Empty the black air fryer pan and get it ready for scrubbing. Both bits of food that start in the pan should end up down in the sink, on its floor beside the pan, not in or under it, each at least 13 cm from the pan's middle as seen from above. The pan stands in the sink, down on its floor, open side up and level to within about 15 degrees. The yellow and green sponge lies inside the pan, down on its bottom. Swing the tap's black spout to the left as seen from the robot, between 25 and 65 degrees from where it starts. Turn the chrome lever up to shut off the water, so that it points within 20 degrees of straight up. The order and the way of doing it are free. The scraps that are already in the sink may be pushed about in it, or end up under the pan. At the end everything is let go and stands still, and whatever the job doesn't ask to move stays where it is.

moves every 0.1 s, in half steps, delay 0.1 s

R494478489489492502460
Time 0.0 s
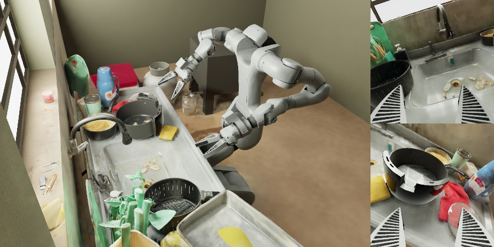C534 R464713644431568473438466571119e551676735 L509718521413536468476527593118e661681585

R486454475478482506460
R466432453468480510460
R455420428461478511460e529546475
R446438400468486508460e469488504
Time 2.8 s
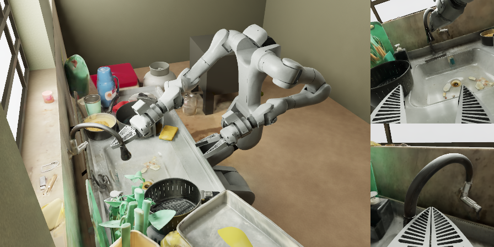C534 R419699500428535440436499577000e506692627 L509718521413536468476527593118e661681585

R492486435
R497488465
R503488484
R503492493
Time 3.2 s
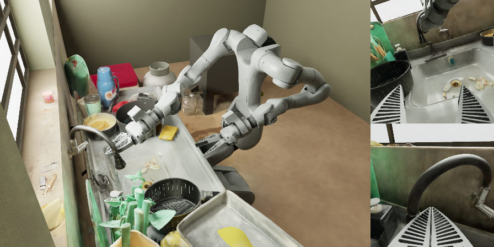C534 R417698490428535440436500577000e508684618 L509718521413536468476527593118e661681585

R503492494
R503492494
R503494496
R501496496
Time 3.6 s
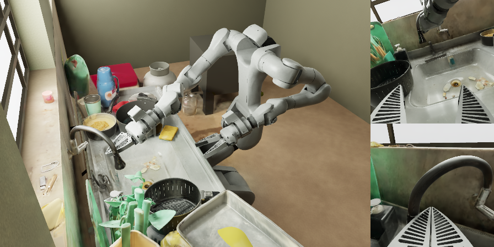C534 R418697490428535440435500576000e508684618 L509718521413536468476527593118e661681585

hold
hold
hold
R495498526
R491496549
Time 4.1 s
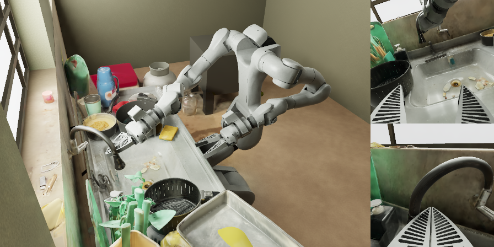C534 R418696490429534439435500576000e508685619 L509718521413536468476527593118e661681585

R464526581503498496500
R445548597503494496500
R427568606503492496500
R420580607505492497500
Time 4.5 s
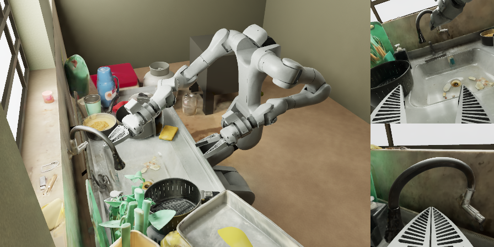C534 R412698503432534435431500572000e502690632 L509718521413536468476527593118e661681585

R420576601503492496500
R423570593503492496500
R439554576
R454540558502500498500
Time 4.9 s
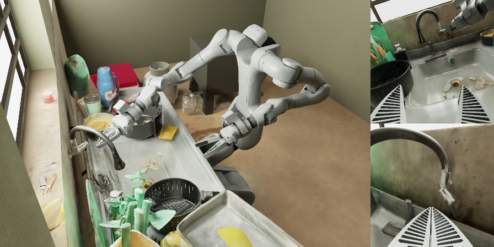C534 R399711519438536430425500567000e496694648 L509718521413536468476527593118e661681585

R476522530
R486514518
R495508507
R495506507
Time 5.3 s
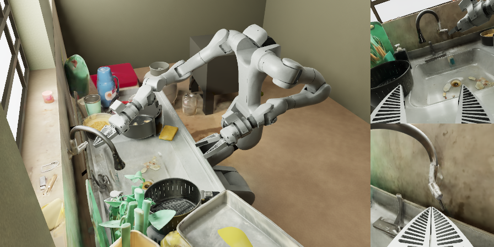C534 R395714524439536430425500566000e495694652 L509718521413536468476527593118e661681585

R495508507
R497506507
R497506506
R497504504
R497502504
hold
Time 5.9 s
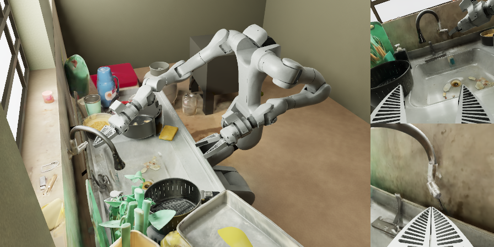C534 R394714524438537430425501566000e495694651 L509718521413536468476527593118e661681585

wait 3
R487510485
R471518470
R462508464
R455500469499498504500
R451492489
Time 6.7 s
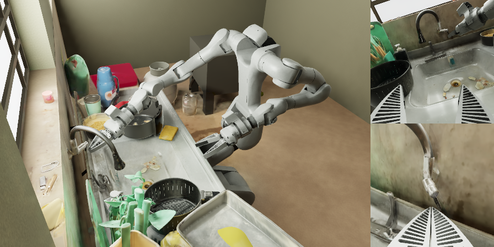C534 R388720521438538431426500567000e494691645 L509718521413536468476527593118e661681585

R452482505
R455468514
R459460512
R466452510
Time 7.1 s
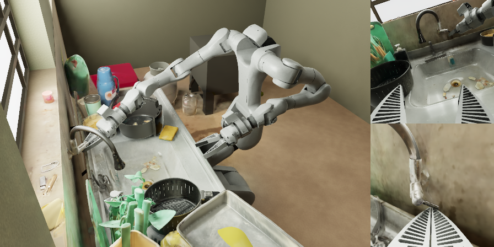C534 R379718522438537431425500566000e492686642 L509718521413536468476527593118e661681585

R472448509
R483450503
R492452500
R501452494
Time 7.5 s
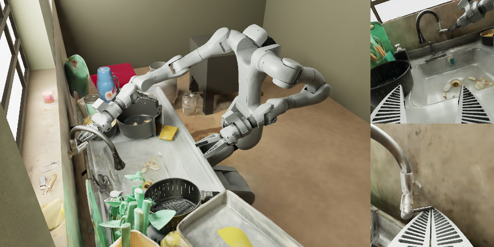C534 R375712524438538431425499566000e490682641 L509718521413536468476527593118e661681585

R506452491
R512458488
R514462489
R515470487
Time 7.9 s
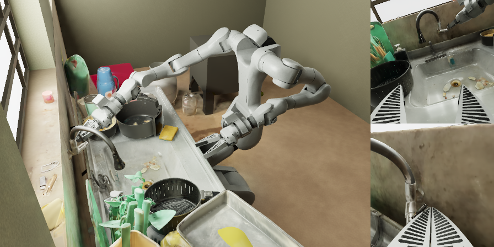C534 R377706523438537431425499567000e489681642 L509718521413536468476527593118e661681585

R515476487
R512484490
R508490491
R507486516
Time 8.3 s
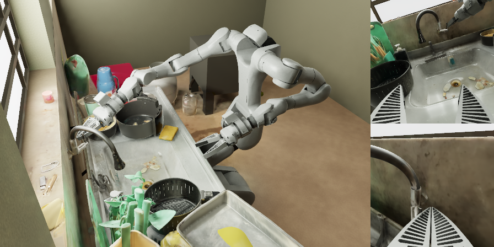C534 R379702522438537431425499567000e488681643 L509718521413536468476527593118e661681585

R509478538
R505484548
R503492545
R503496525
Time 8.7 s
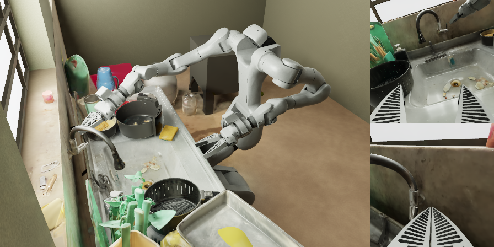C534 R380698529438536430425499566000e487683649 L509718521413536468476527593118e661681585

R502502509
hold
hold
hold
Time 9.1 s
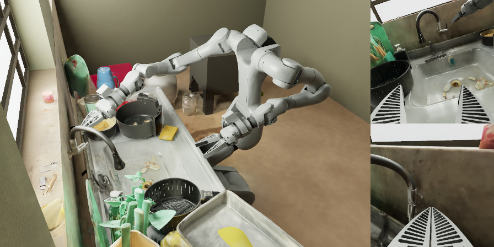C534 R380698531438536430425499566000e487683652 L509718521413536468476527593118e661681585

R519504516508498491540
R538506534517498485540
R558498558528496479537
R580498572536494470516
R588498584536500470507
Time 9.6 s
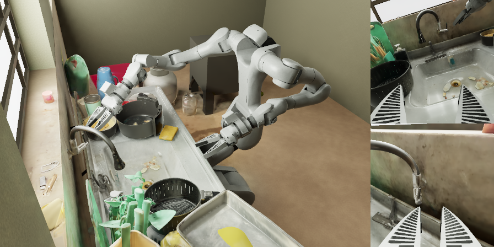C534 R391702540446555436424501565045e484679653 L509718521413536468476527593118e661681585

R594502583534506474500
R604518575527514477500
R603522579522524480500e450396643
R604526604518546483500e444302707
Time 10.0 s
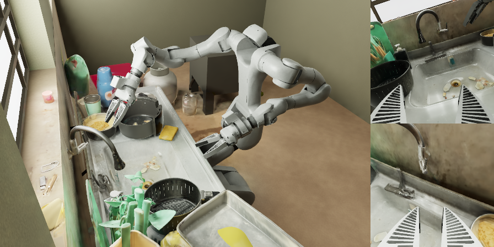C534 R410705552457575450425502567048e481670652 L509718521413536468476527593118e661681585

R596530647513570484500e461230700
R600548678510586481500e490196657
R600566711510600480500e514184605
R573566722509602483500e530220567
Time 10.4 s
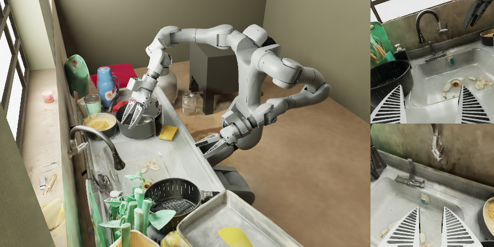C534 R430706550455578457432501573048e475648668 L509718521413536468476527593118e661681585

R540554724510598490500e538264538
R501528694509580498500e536326525
R479500641507554505500e530388516
R474470552500520510500e515448505
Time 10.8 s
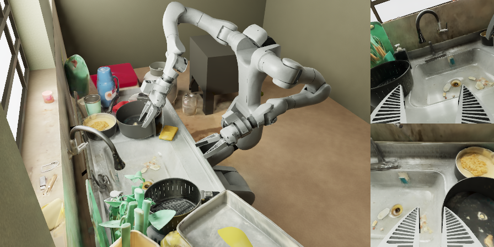C534 R440717575450584480465502594048e477621673 L509718521413536468476527593118e661681585

R489484506
R496494499
R496494499
R494494499
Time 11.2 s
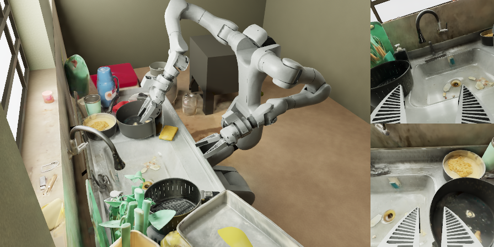C534 R439714579447583483470501595048e479615674 L509718521413536468476527593118e661681585

R494494499
R496496499
R496498499
hold
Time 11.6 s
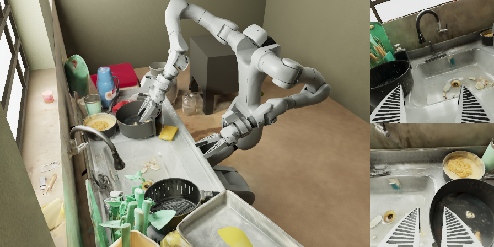C534 R438714579446582482470501595048e479615674 L509718521413536468476527593118e661681585

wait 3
R494522497
R489546496
R493568497e492512468
R493574495502500498500e493510462
R497554493
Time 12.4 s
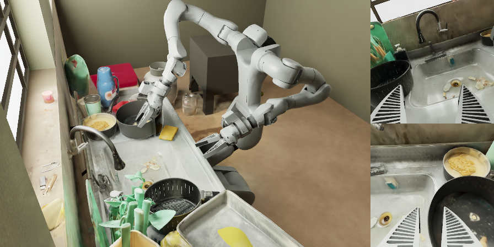C534 R435722578446582482470501595048e478617671 L509718521413536468476527593118e661681585

R502544498
R506528501502500498460
R506514501502500498460e500496488
R506508501500500498470e502494492
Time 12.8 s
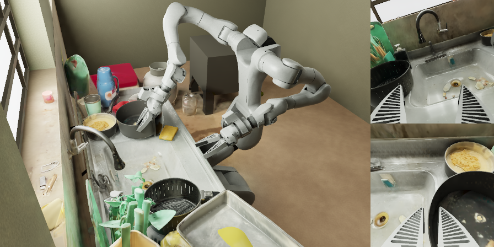C534 R434729578445582483470500595018e477619668 L509718521413536468476527593118e661681585

R504504501500500498493
R504504499500500498494
R504504499500500500494
R504502499500500500494
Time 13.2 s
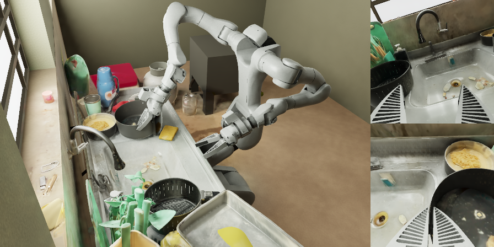C534 R434729578445582483470500595006e477618667 L509718521413536468476527593118e661681585

R506486501507498497494
R507468503513496494494
R506450501515496495495
R503444496515496497496
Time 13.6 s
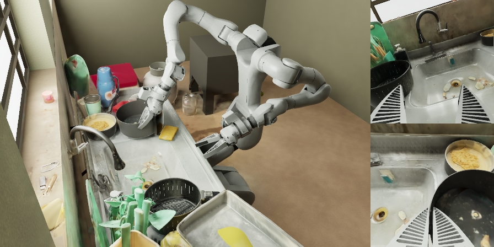C534 R436726578449585487469495595005e478615665 L509718521413536468476527593118e661681585

R508436489510498500495
R513432484506498501495
R513442486e517460485
R510454490e517464487
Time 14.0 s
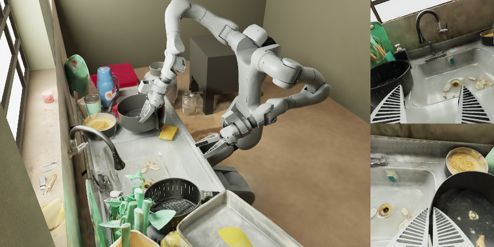C534 R439715576451587492467491594005e480609662 L509718521413536468476527593118e661681585

R503470493
R499486496
R498492500
R498494500
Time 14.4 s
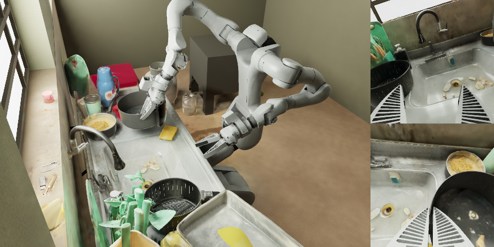C534 R440711575450586492467490594005e482606661 L509718521413536468476527593118e661681585

R498494500
R498494500
R498494500
hold
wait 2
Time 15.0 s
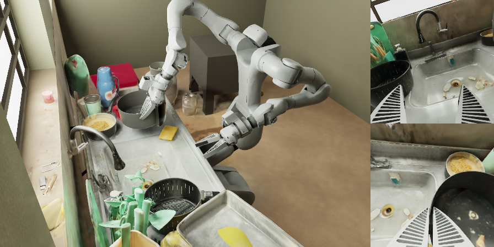C534 R440710575450586492467490594005e482605662 L509718521413536468476527593118e661681585

hold
R503486476487498495495
R503472452471494492495
R505454423452490487495
R506440405438490484495
R505438401433494479495e483590599
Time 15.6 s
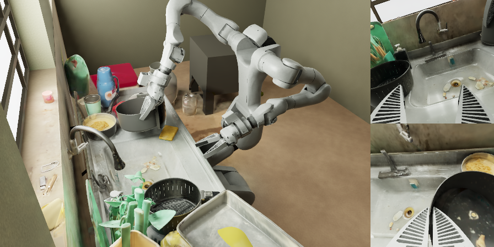C534 R442703563457584468462516591005e481609672 L509718521413536468476527593118e661681585

R506448405432496473495e481620586
R504478425433498467495
R503490431435498467496
R496500448444500471496e502618541
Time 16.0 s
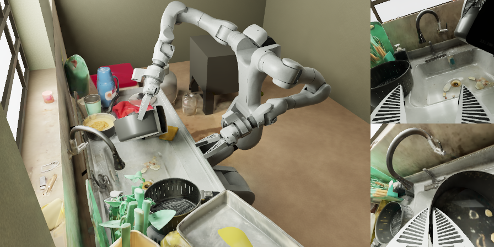C534 R443692542473565428465563570004e479627687 L509718521413536468476527593118e661681585

R490514466454502473496e506616530
R490550490457502467496
R488558500455502467496
R472568529450508464496
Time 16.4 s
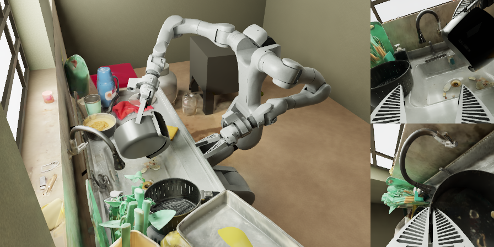C534 R441692535484539410480588542004e481648694 L509718521413536468476527593118e661681585

R465584554445510457496e545626531
R461588584446514451496e555626533
R464588603449518447496
R472560601451518450496
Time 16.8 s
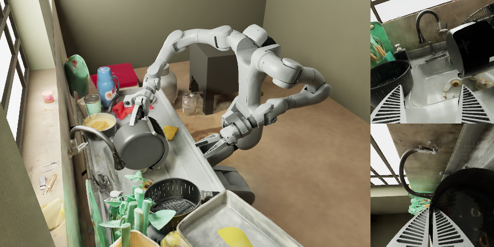C534 R433703546483506402509599505004e488669699 L509718521413536468476527593118e661681585

R472526592451520456496
R479508577456518463496e549570511
R486502564462514466496e548566507
R495514556469510470496
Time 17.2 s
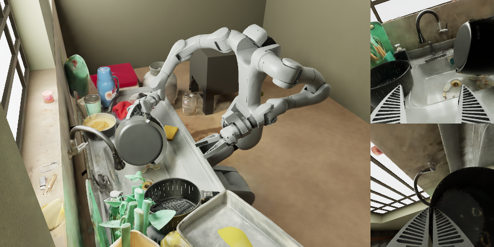C534 R426705562469481407534589470004e497682701 L509718521413536468476527593118e661681585

R500512543476508477496
R497496524484506489496
R508520512496502491495
R508510502
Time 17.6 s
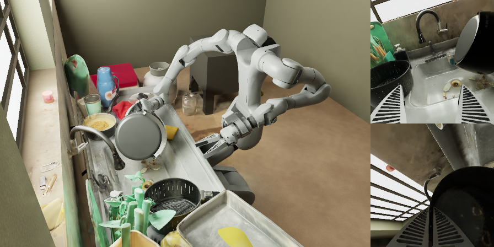C534 R425706569462473412542580457005e503689702 L509718521413536468476527593118e661681585

R504498503
R504500503
R504500503
R502498502
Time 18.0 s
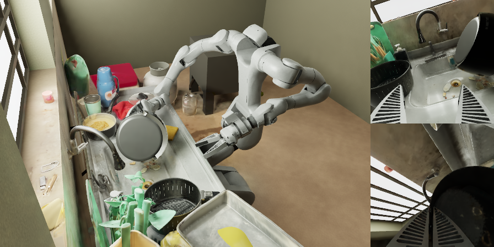C534 R425707569462473411543580457005e503690702 L509718521413536468476527593118e661681585

hold
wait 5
R515494485508496514495
R530488471513492527495
R544478449522484545495
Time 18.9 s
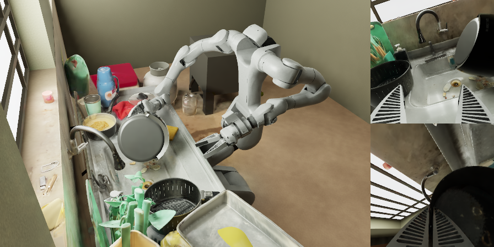C534 R429706567465474410540583460005e503689702 L509718521413536468476527593118e661681585

R555472437527480558495
R558472434530476565495e477488481
R557474436530474569495e472488474
R562498443528472565495
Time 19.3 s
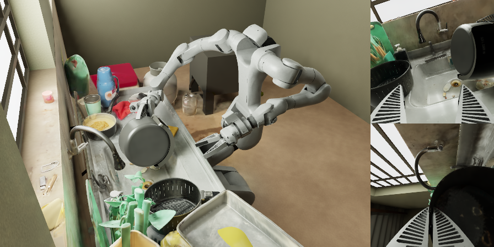C534 R441702555490483402505598482005e498686699 L509718521413536468476527593118e661681585

R562500445528468566495
R550496453524466568495
R549506455526466568495
R549510458524464568495
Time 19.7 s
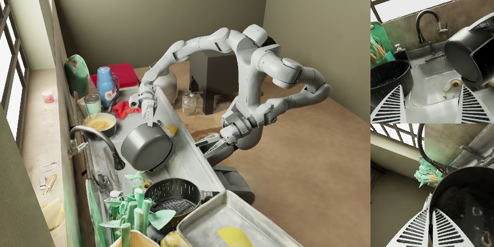C534 R455705546518505402461592498005e490680692 L509718521413536468476527593118e661681585

R548516462522462567495
R544526464522460565496e462464434
R543530466522458565496e465464430
R543540466520458563496
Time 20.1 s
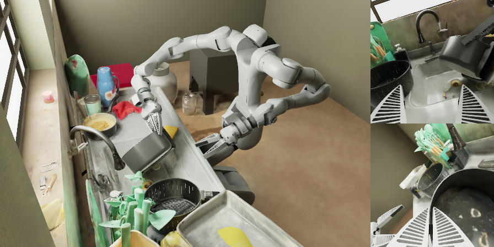C534 R466713540535536413424564495004e482672681 L509718521413536468476527593118e661681585

R541550467520456565496
R533558468520454565496
R526564468520452563496
R515566466517456560496
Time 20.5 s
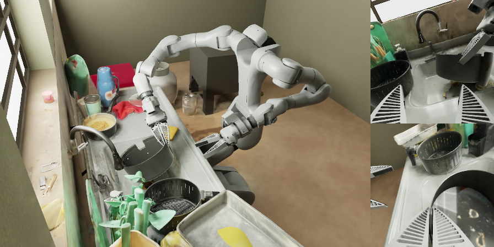C534 R474728536538566435407529475004e478665666 L509718521413536468476527593118e661681585

R507566465515458558496
R502562470513464549496
R497554471510468543496e510496437
R494542478505480527496e510508457
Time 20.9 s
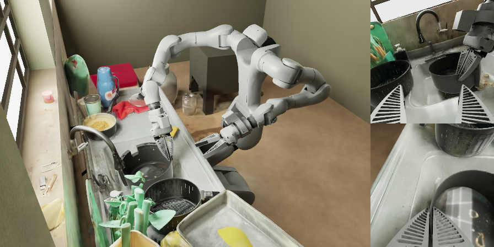C534 R476743532526585454413500451004e477660652 L509718521413536468476527593118e661681585

R499538485503490515496
R495538493500496508496
R492532490499498506496
R489522494
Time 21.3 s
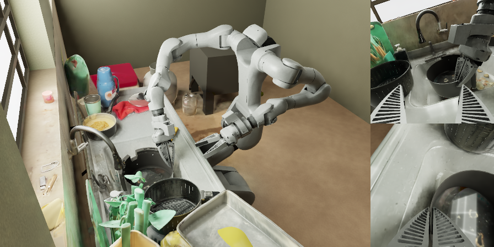C534 R477750530522588458416494445004e479661647 L509718521413536468476527593118e661681585

R489510496
R488506498
R488506498
R486504497
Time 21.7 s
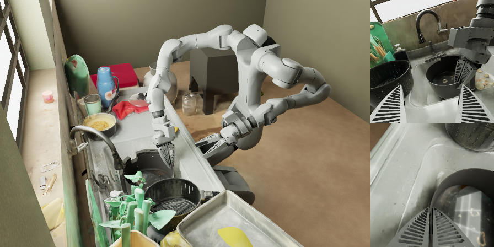C534 R477751530521588458417494445004e479662646 L509718521413536468476527593118e661681585

R486504497
R488504498
R492502498
R494502499
hold
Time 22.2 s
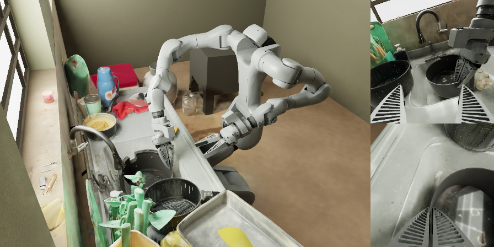C534 R476752530520588457417492445004e479662646 L509718521413536468476527593118e661681585

hold
hold
hold
R502500500500500500528
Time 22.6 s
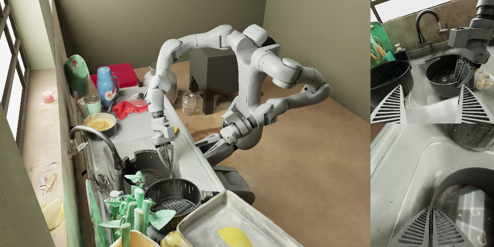C534 R476752530520588457417492445004e479662646 L509718521413536468476527593118e661681585

R500500500500500500528
R504500501500500498520
R504500501
R506500501
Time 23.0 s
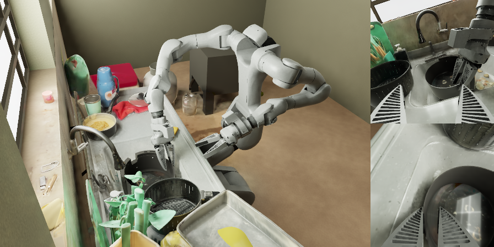C534 R475752530519588457417492445030e479662646 L509718521413536468476527593118e661681585

R506498499
R506498499
R504498499
hold
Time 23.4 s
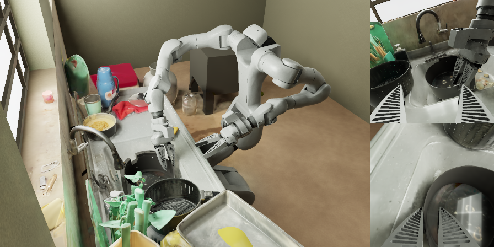C534 R475752530520588457417492445030e479662646 L509718521413536468476527593118e661681585

hold
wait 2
R500476500
R500454500
R491424504
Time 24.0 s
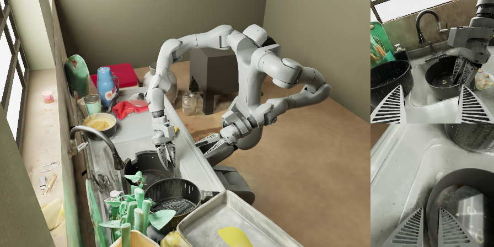C534 R477750530521588457417493445030e479661647 L509718521413536468476527593118e661681585

R489404506
R487414526500510502540
R487432548498518502540
R482462584498530502540
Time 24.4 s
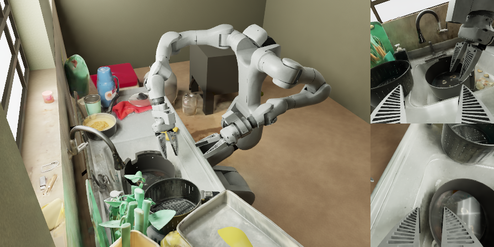C534 R478734533520587456415494448057e476654652 L509718521413536468476527593118e661681585

R479480608500540500539
R481498631503544496528e509542622
R484504637501544496511e523548625
R490518645503546494500
